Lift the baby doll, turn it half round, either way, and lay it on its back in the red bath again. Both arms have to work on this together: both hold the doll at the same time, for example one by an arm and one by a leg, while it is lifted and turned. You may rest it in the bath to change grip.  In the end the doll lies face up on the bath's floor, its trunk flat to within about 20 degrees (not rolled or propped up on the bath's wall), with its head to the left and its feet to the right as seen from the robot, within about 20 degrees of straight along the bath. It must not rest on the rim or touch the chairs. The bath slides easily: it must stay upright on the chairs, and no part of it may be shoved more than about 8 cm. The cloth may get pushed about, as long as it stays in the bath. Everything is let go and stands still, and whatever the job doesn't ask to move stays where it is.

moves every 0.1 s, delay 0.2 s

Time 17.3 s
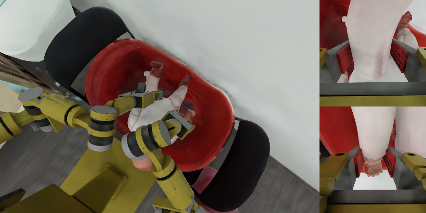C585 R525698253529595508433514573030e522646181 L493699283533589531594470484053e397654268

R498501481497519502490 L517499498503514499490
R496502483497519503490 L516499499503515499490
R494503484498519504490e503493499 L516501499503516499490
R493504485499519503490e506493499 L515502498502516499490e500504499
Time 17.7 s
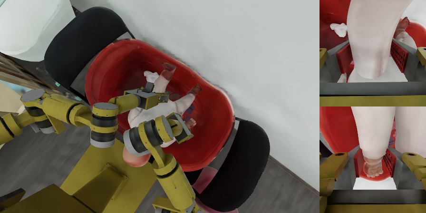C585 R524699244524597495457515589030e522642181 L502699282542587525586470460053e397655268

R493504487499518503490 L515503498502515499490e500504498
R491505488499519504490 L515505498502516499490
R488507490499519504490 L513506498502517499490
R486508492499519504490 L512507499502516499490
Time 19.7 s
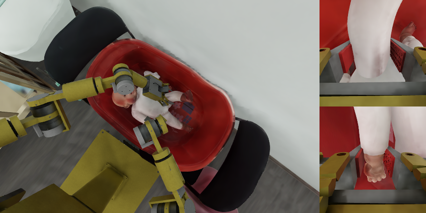C585 R486757249486599500568510573028e517672176 L515751283562576482493482402050e395667266

R495536500501504501490e488521492 L498530497504504496490e505505491
R495530499501503501490 L499524496504504496490
R497522499 L499519498503503497490
R499518499501502500490 L500514498502502498490
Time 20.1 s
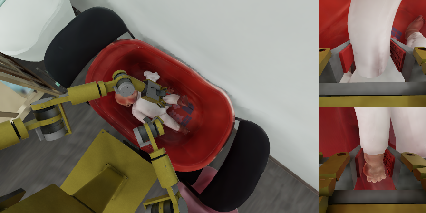C585 R484773250485599503572509569028e513680173 L514764282566573483487488402049e395671263

R500512500e498509495 L500509499
R500508499 L500506499501501499490
R500503499 L501503500
hold
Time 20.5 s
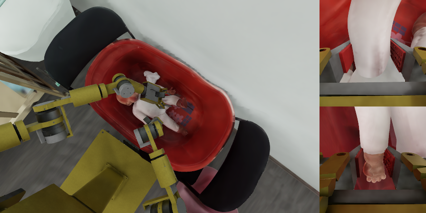C585 R483778250484599505573508568028e513682172 L514769282567572484486491401049e396672262

hold
hold
R500500500500500500522 L500499500501501500530
R500500500500500500522 L500500500501500500530
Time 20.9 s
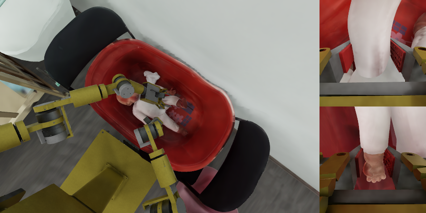C585 R483779250484599504573509568028e513682172 L514769282568572484486491401049e396673261

R500499500500500500520 L501500501500500500527
R500500500500500500508 L500500500500500500510
hold
hold
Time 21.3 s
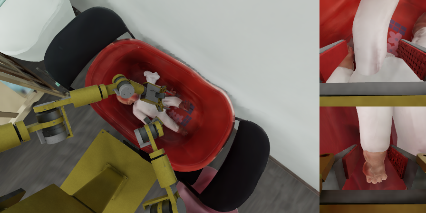C585 R483779250484599504573509568048e513682172 L514769281568572484485492401078e396673261

hold
hold
hold
R503487498 L491490503
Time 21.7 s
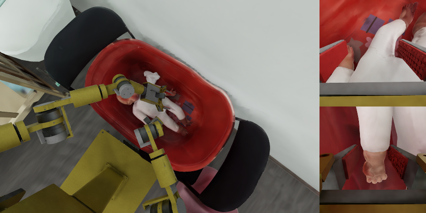C585 R483779250484599504573509568048e513683172 L514769281568572484485492401078e393675263

R506475497500499500500 L482481506
R513460495501497500500 L462475511e437532534
R519449491501496500500e517503493 L457462518
R523448489501495500500e516501494 L456459522
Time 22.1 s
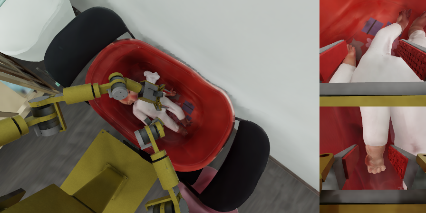C585 R486769247485599504572509569048e517683171 L508761283568572483485491402078e380682271

R522450487500494501500 L457458523
R526451486500493500500 L458457524
R528451485501493500500 L458457525
R529453483501493500500 L459457526e466490516
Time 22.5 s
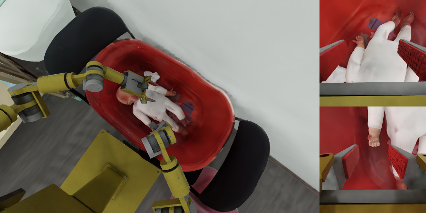C585 R497745240484599502564509576048e527680169 L487741293567572483484492402078e357683283

R529454483500492500500 L459457527e469488513
R517473491500495500500 L477475516
R506492499 L494493506
hold
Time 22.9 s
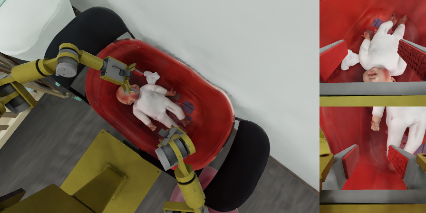C585 R506730236484599501557509581048e533676168 L475727302568572484485492401078e348679288

hold
hold
hold
hold
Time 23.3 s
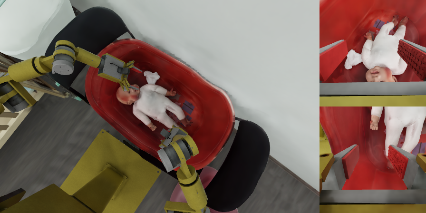C585 R506730236484599501557509581048e534675168 L475727302568572484485492401078e347679288

hold
hold
hold
hold
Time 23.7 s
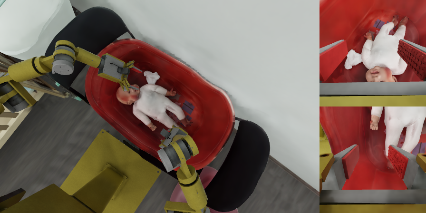C585 R506730236484599501557509581048e534675168 L475727302568572484485492401078e347679288

hold
hold
hold
hold
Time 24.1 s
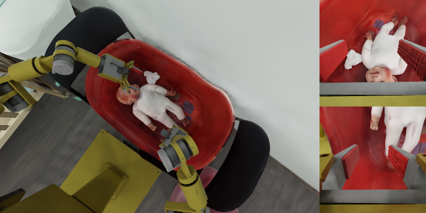C585 R506730236484599501557509581048e534675168 L475727302568572484485492401078e347679288

done
